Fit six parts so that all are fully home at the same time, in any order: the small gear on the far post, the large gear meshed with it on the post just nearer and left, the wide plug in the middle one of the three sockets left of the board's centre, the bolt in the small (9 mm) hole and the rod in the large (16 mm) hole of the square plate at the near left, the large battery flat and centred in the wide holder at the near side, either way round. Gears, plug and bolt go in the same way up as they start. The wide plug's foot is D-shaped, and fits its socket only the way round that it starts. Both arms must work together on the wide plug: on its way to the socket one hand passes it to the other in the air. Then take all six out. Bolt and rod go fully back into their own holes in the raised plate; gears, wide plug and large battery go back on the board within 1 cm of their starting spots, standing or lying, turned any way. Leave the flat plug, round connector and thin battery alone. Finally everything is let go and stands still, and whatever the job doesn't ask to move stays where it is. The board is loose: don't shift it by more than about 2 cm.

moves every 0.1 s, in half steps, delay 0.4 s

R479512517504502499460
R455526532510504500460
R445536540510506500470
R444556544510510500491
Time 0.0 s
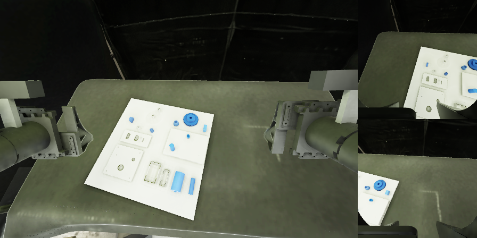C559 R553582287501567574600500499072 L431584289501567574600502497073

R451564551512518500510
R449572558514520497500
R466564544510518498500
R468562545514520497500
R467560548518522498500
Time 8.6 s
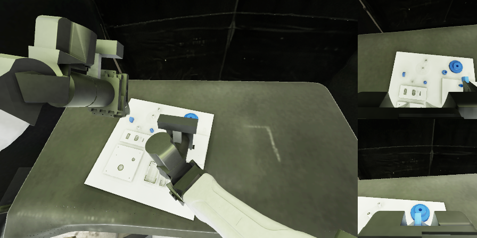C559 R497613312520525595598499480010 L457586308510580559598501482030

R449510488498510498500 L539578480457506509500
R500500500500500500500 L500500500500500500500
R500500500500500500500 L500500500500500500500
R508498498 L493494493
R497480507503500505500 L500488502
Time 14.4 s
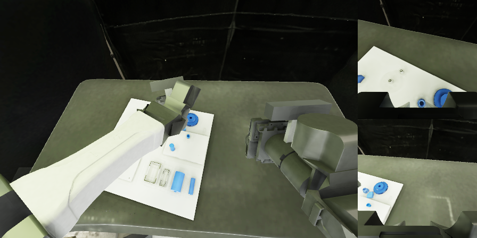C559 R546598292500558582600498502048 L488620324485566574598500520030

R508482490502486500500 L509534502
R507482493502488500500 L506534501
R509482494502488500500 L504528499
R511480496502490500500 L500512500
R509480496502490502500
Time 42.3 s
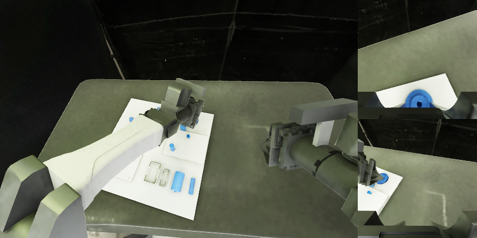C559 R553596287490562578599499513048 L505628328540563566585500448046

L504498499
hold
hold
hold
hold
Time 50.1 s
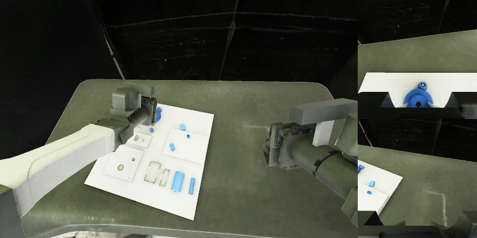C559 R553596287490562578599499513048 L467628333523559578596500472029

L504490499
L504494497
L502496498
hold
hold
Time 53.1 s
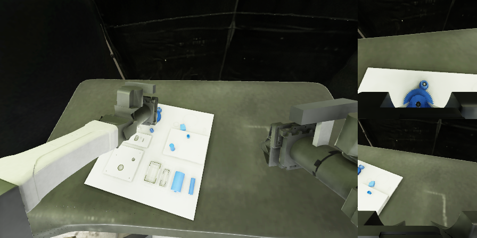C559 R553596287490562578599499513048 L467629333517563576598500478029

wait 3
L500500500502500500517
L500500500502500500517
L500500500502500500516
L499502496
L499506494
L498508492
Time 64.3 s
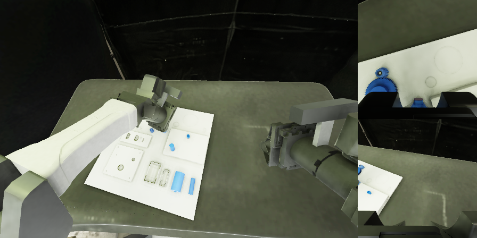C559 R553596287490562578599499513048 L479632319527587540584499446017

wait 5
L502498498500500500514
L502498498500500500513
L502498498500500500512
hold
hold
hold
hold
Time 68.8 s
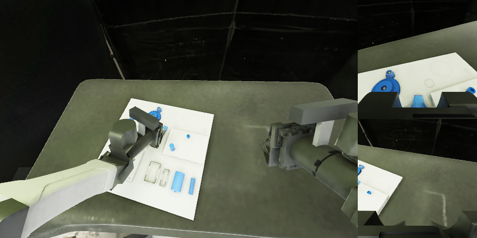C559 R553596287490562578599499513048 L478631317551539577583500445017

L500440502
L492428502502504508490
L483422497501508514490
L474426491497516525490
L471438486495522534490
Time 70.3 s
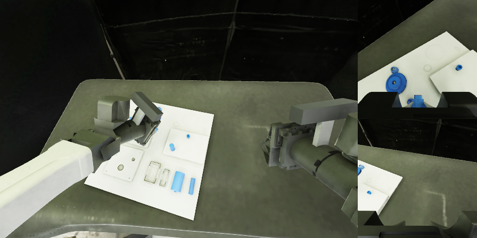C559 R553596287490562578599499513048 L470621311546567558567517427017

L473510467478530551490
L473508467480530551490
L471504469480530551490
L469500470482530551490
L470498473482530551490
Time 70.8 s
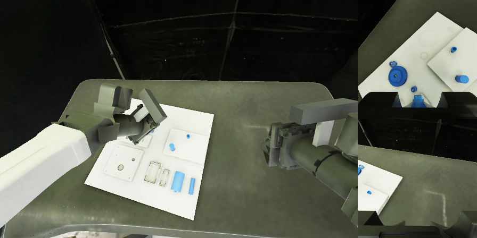C559 R553596287490562578599499513048 L465619308537582545550523417017

L470498472482532551490
L470496473482532551490
L468496474482532551490
L468494476484532550490
L469494478484532550490
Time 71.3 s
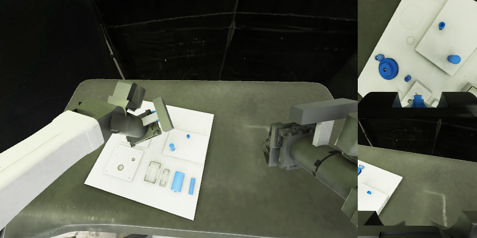C559 R553596287490562578599499513048 L461620303520593530530523407017

L469492478484532550490
L469492480484532550490
L467492480484532550490
L466492483483532548490
L466496484485530546490
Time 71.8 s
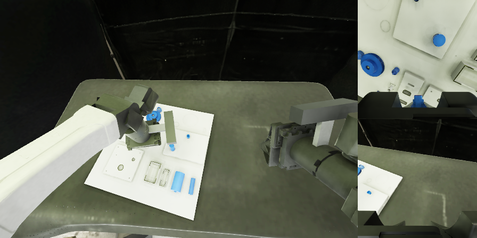C559 R553596287490562578599499513048 L456622299499599517509517402017

L471498488486530544490
L475500489489526537490
L483508489490520529490
L488514490490516522490
L490516492493514518490
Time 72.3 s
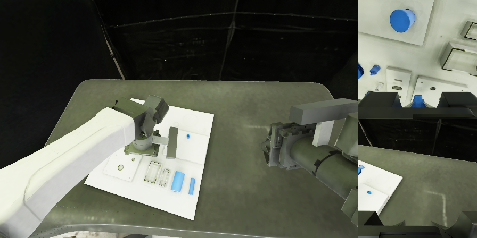C559 R553596287490562578599499513048 L450624294477597509491507401017

L494518493493512516490
L497516496495512513490
L502514502498512511490
L502508502500510510490
L505504503500510508490
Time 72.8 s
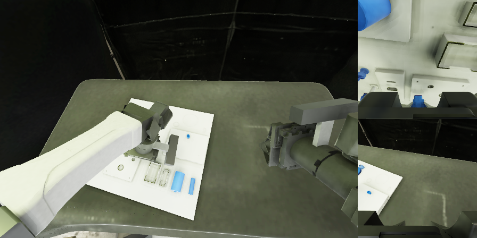C559 R553596287490562578599499513048 L448626293467594507483501401017

L508502509501510506490
L508502509501508506490
L506502509501508506490
L506500509503508504490
L506498507502506502490
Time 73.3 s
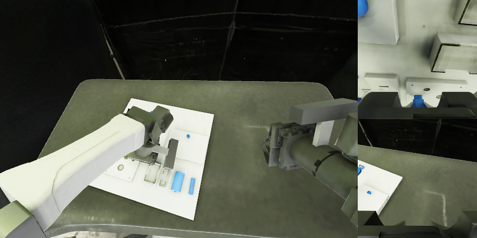C559 R553596287490562578599499513048 L447627292464593505482498402017

L504498507
L501498504
hold
hold
hold
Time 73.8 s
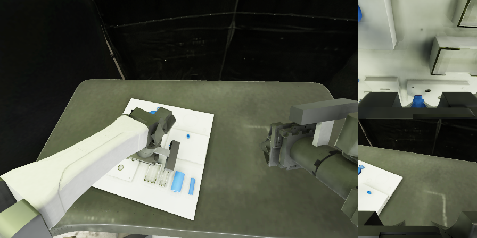C559 R553596287490562578599499513048 L447628292462592506478497402017

hold
L500500500500498500522
L500498500500498500522
L500498500500498500521
hold
hold
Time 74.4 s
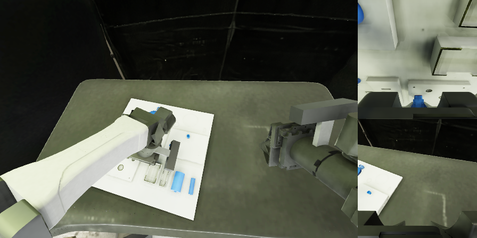C559 R553596287490562578599499513048 L447628293462592507478498403018

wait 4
L500476500
L500454498
L499448496
L496452489
L492460491499488496500
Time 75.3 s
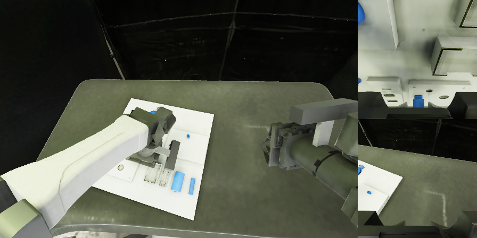C559 R553596287490562578599499513048 L448628293462592507478498403040

L491460498502474489500
L493464504507464484500
L494476501506458480500
L488492492500454480500
L491500487498452480500
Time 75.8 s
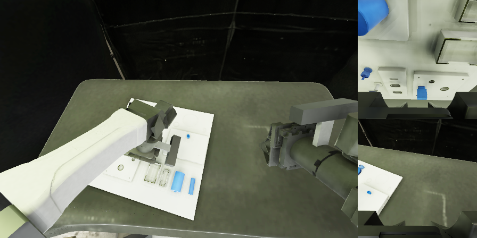C559 R553596287490562578599499513048 L449621295463592508480500402040

L495498487499452478500
L497496486501452477500
L497494486501452475490
L498494488501452475490
L500496488501452475500
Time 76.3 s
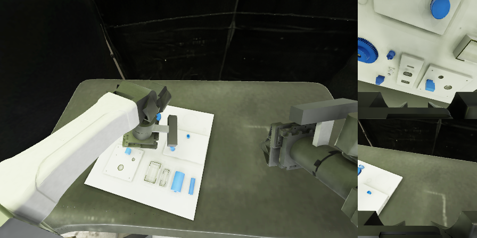C559 R553596287490562578599499513048 L449616299471595509504511401040

L500496488501452475500
R472506502502500502482 L502496487501454477500
R442512504504502501482 L502496489499456478500
R433514503504504501490 L502498489498464480500
R427514505507510503508 L502498489498466482500
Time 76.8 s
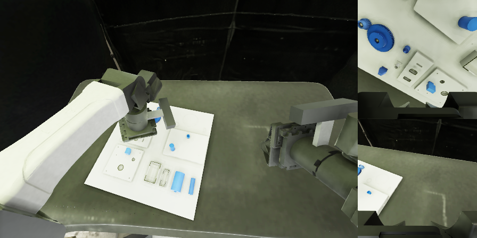C559 R553596287490562578599499513048 L449613301481598509532515407031

R435508509511518502500 L500498488498468482500
R435508513513520503500 L500498490500468482500
R429510514515520503500 L500494492500466482500
R430516516513522503500 L501490496504466481500
R432518516513524503500 L502486498506466480500
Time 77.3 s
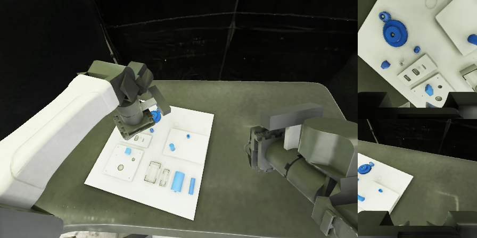C559 R540599287488562578598498517030 L450612301488599510554515417031

R430516516515524503500 L502486500506466478500
R432514516515526505500 L502482502508466478500
R432512518517526505500 L503478505510468478500
R430510518518526507500 L506474509514468479500
R425500522520524508500 L509468513516466478500
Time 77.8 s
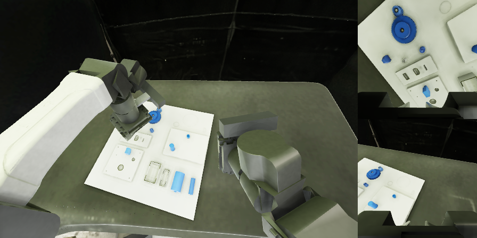C559 R524601287491557581599497514029 L450612301492599510568513427031

R421490524522524510500 L509466514518468478500
R416480529525524511500 L507460515520466478500
R414480528525524511500 L506456517522466477500
R415484526525522511500 L506452517522466477500
R415490522523522512500 L506454519522466477500
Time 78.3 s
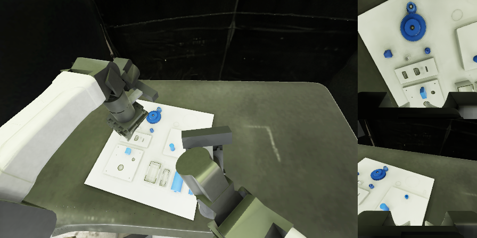C559 R507608287500553585600493505029 L450613300497599510582508443031

R416494519522520510500 L506456521520468478500
R416494519520520510500 L507458523520468478500
R416496517520520510500 L506460519519478482500
R414498518520520510500 L508460517517486484500
R419502515518518509500 L507460513518492486500
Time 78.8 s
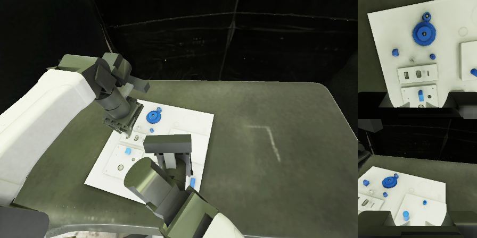C559 R490609289506544589600493496029 L450611302502599515592505460031

R422510510515516505500 L504460511516494489500
R426514505513516502500 L502460510516496489500
R427516505510516500500 L502462508514496491500
R427522503510514498500 L501466506513498491500
R435524501507514496500 L500482502507498494500
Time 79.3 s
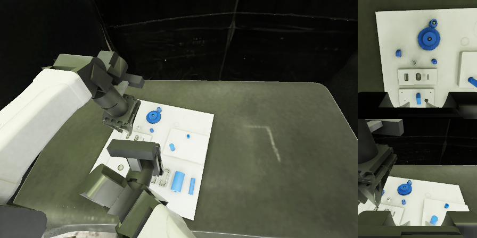C559 R471610292512534593599498488029 L451611304504598517595502470031

R447526499507512496500
R461526498505510495500 L499514496
R475528497503508495500 L499516494494500501500
R481530498501508496500 L499514494495500503500
R485530499501506496500 L497510496
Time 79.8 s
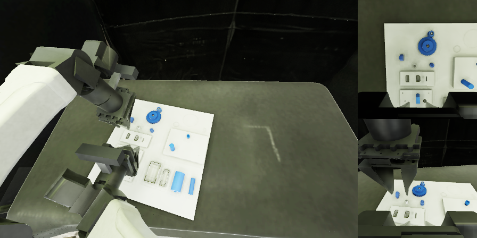C559 R454613293517528594598502482029 L451604306508596526596499472031

R487530497501504496500 L497508496
R489528496 L497508496
R485526495 L497508496
R483524497 L497508496
R483524497 L499508496
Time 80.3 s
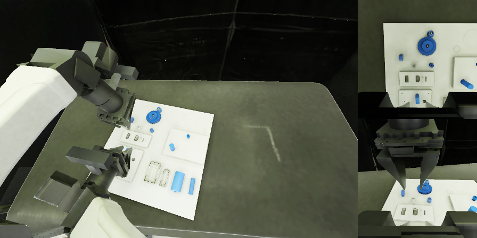C559 R448616294521526594598502478029 L451605306509596526596499472031

R489522496 L499508496
R493518495 L499508496
R497516495 L500508498
R497512496 L500506498
R495512497 L500506498
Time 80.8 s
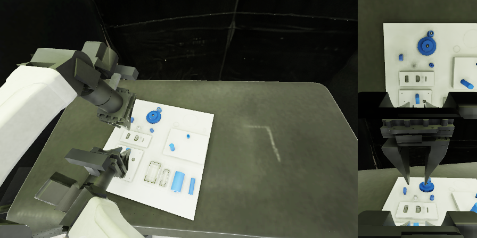C559 R446619294521525594598501478029 L451605306509596526596499472031

R495512497 L500504498
R497512496
R499510496
R502504498
hold
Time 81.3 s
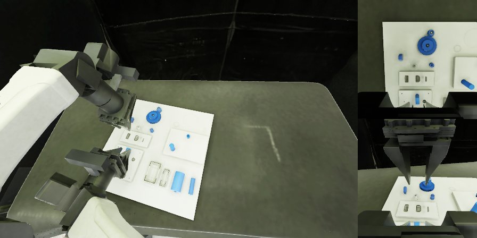C559 R445620294521525594597501478029 L451606306508597525596499472031

hold
hold
hold
hold
hold
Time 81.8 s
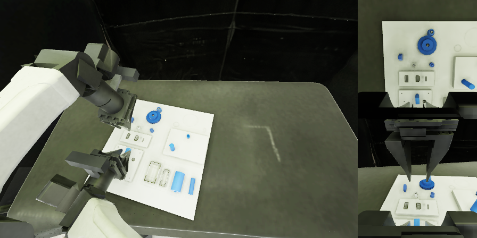C559 R445621293522525594597500478029 L451606305508597524596499472031

R498508500
R498514500
R498520500
R498524498
R496526499
R496526499
R496524499
R494518499
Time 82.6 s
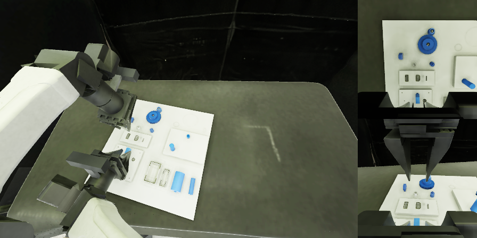C559 R445622293522525594597499478029 L451606305508597524596499472031

R494514499
R496512499
R496510499
R496510499
R496510499
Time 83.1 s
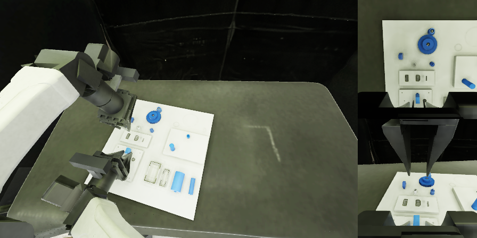C559 R445625293522526594597498477029 L451606305508597524596499472031

R498512498
R500512498
R502510498
R502506500
hold
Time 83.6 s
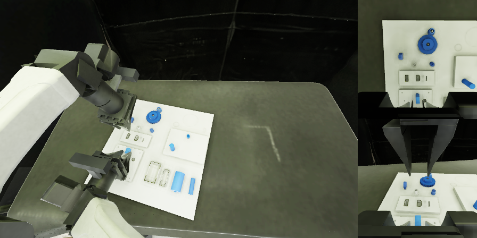C559 R445625293522525594597500477029 L451606305508597524596499472031

hold
hold
hold
R502498500502500498471
R502498500502500500471
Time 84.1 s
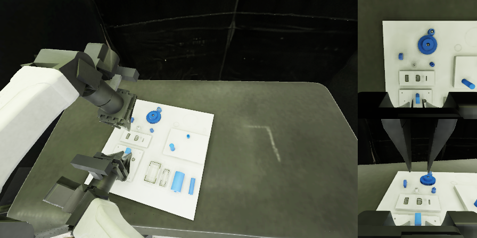C559 R445626293522525594597500478029 L451606305508597524596499472031

R502498500502500498484
R500498500500498498491
R500498500498498498491
R500498500498498498491
hold
hold
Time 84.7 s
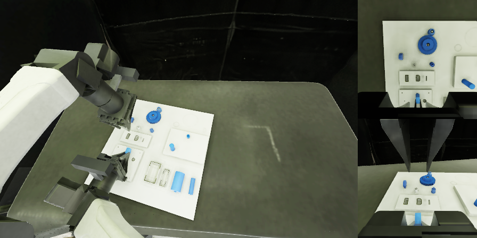C559 R445626293522524594597501477010 L451606305508597524596499472031

hold
hold
R500470500
R500442500
R500442500
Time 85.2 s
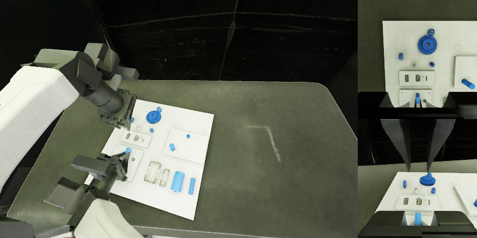C559 R445626293522524595597500477010 L451606305508597524596499472030

R498432500
R496422501499500506491
R497412515502504508491
R499408527502506512491
R500414529505508513491
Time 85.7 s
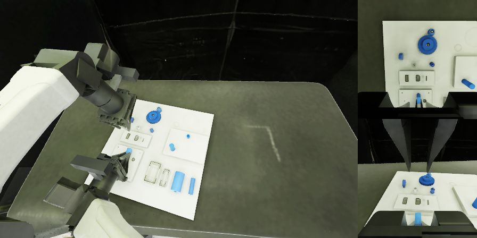C559 R446626293523525594597497478010 L451606305508597524596499472030

R507436525502508510491 L499508496
R511456522502508508491 L499516494
R510470518502506508491 L498520490
R507478515502506508491 L498524490
R505480515502506508491 L499518494
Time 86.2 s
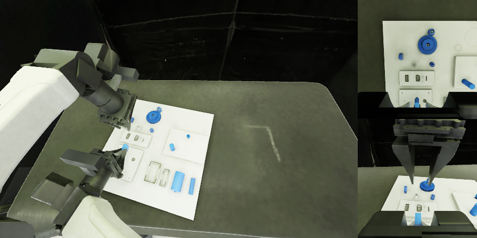C559 R444619294523525594597496477010 L451606305508597524596499472030

R503482516502506508491 L500510500508500498500
R502484518504506507491 L500504502510500498500
R501488516502506508491 L499494504512500498500
R503494514501504506491 L501486506514500497500
R500494512501504506491 L501482506514500497500
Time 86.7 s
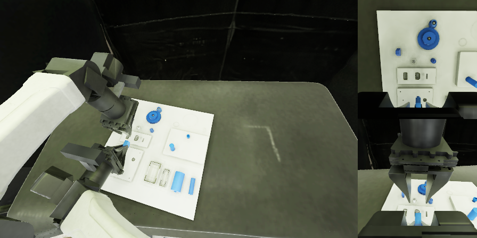C559 R446617296525525593597496475010 L450611302507598519596499472030

R502498510 L501478506514500497500
R500498510 L501478504512500498500
R502498510 L501478504512500498500
R500498508 L501480504510500498500
R501502506 L501486504508500498500
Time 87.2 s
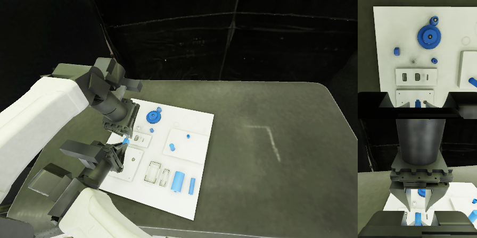C559 R446615297526525593597497474010 L450614302507598519596499472030

R500504502
R500506498 L500506498
R500506498 L500506498
L500504498
hold
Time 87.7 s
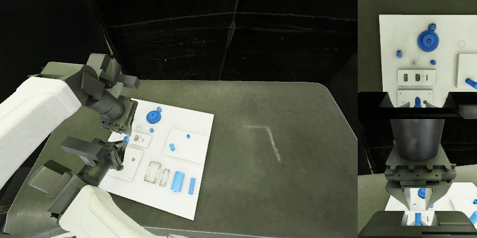C559 R446614298527525593596500472010 L450610303508597524596499472030

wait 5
L502510498
L503516495
L503522493
L501520496
L502514500
L500512502504500499500
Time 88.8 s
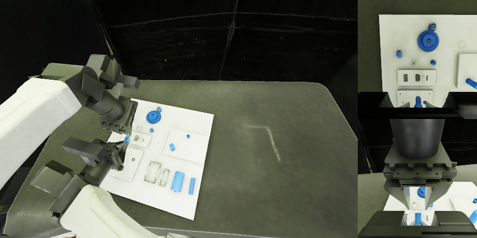C559 R447615298527525593596499472010 L450611303508597524596499472030

L500514502
L500506500
L501498504
L501492506506500499500
L501492506506500499500
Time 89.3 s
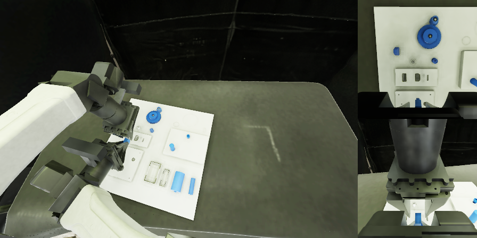C559 R447615298527525593596499472010 L450616301507597522596499472030

L501492504
L500492502
L500492502
L500494500
hold
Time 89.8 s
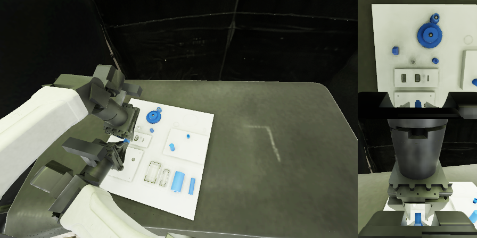C559 R446615298527525593596499472010 L450617301507597522596499472030

hold
hold
hold
L500500500500500500469
L500502500500500500469
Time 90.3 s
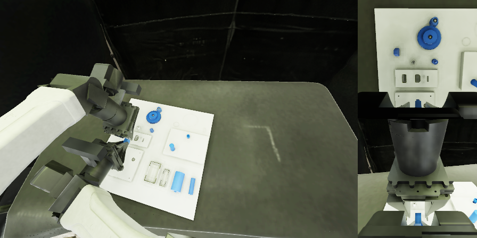C559 R446615298527525593596499472010 L450616302508597524596499472030

L500500500500500500484
L502500500500502500490
L502500500500500500490
L500500500500500500490
hold
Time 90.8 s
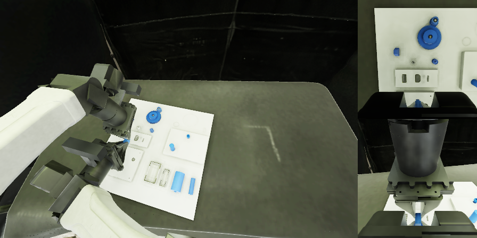C559 R446615298527525593596500472010 L450616302508597524596499472010

hold
hold
hold
R500498500500500500521
R500498500500500500521
R500498500500500500520
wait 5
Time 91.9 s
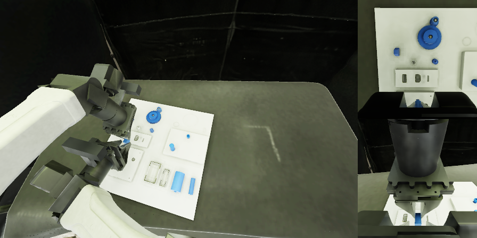C559 R446615298527525593596500472032 L450616302508597524596499472010

R494500481
R488500460
R510500447
R528502435
R565508440501502494500
R591488455503504495500
R590462471507506505500
R579446486511506516500
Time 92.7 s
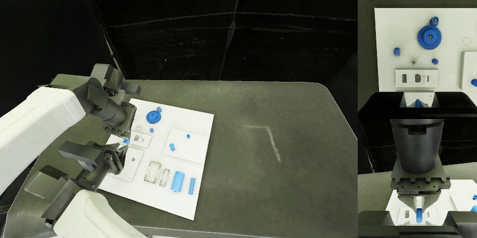C559 R445616294526527593596501473030 L450616302508597524596499472010

R576446495514506520500
R581458496512506518500
R585466505509502513500 L506506519
R584468509504498511500 L512512538
R578466513500494510500 L515516554
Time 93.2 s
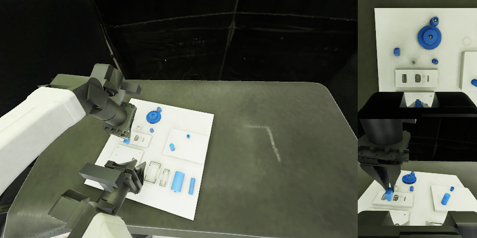C559 R461620283527528592596492475030 L450616302508597524596499472010

R571460516496490511500 L514542550
R568460515494486511500 L510568531492500500490
R568464513494484509500 L510582518490500500490
R571466510491482506500 L507568515494500499490
R569468508489480504500 L506554509
